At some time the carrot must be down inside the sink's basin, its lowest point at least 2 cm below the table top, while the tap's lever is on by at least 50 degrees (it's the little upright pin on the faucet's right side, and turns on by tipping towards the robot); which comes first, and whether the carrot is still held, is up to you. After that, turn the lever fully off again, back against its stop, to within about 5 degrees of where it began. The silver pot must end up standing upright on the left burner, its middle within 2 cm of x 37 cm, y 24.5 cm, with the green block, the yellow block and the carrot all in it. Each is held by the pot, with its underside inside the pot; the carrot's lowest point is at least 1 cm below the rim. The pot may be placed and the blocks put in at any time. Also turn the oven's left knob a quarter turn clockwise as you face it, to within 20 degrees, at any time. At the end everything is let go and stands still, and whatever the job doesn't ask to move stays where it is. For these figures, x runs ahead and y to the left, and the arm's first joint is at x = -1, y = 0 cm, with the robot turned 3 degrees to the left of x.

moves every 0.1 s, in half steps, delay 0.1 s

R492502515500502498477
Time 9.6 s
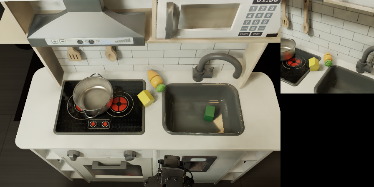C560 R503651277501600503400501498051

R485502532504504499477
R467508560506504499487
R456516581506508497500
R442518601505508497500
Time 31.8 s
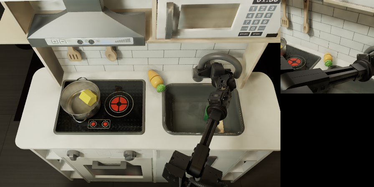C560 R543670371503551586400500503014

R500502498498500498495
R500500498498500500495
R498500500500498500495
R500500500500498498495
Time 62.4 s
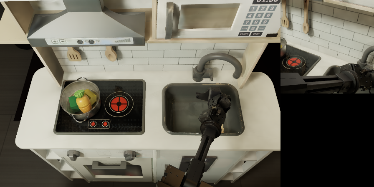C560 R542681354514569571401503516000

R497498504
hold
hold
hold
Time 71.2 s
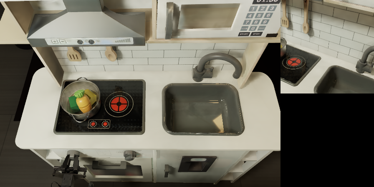C560 R439698309498519598598518499014

R504498501501500563500
R504500501501500563500
R504502499501500563500
R502498500503500563500
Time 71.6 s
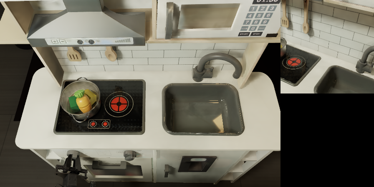C560 R440700309488515598578563499013

R504502501503500565500
R504502499503500567500
R504502499503500567500
R502500500503500565500
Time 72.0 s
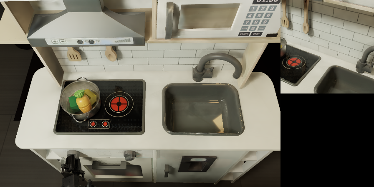C560 R439702309483507598537593500013

R500498500502500555500
R498498500502500545500
R500498500503500525500
R500498500503500506500
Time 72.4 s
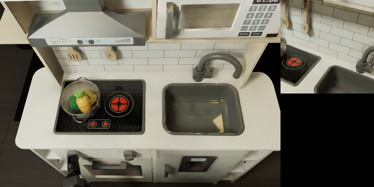C560 R438703309481499598501600501013

hold
hold
R500498500502500500521
R500498500502500500521
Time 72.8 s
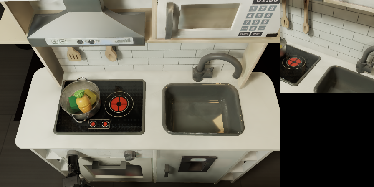C560 R438703309481499598499600501017

R500498500500500500514
hold
hold
hold
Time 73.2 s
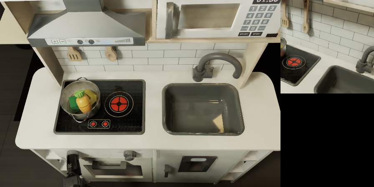C560 R438703309482498598499600502034

hold
R502498482
R507498467
R515492450
R520484432
R513460439
R507444448498502500500
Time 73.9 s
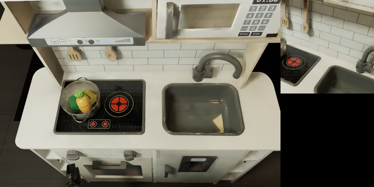C560 R439701300480498598500600502034

R507448465
R508460475
R510482487
R509496495
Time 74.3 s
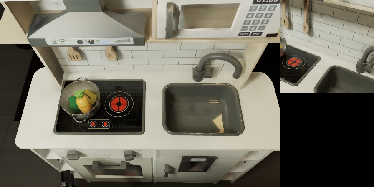C560 R439691295479496598498600504034

R510502497494504499500
R510502497496504497500
R512502500496506497500
R510502497496504499500
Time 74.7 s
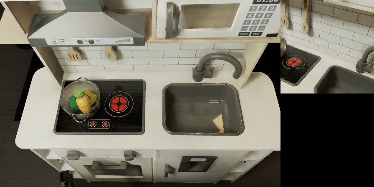C560 R439691294479497598498600503034

R506502497
hold
hold
hold
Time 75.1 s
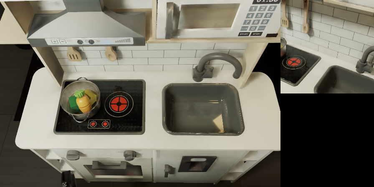C560 R440691294480498598498600502034

hold
hold
hold
hold
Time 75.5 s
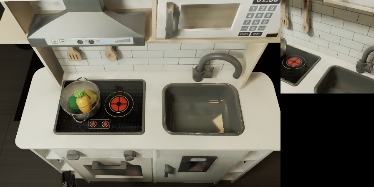C560 R440691294481498598498600501034

hold
hold
hold
hold
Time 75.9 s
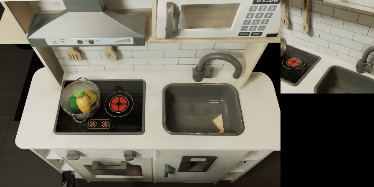C560 R440691294481498598498600501034

hold
hold
hold
hold
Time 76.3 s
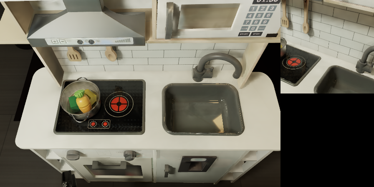C560 R440691294481498598498600501034

done
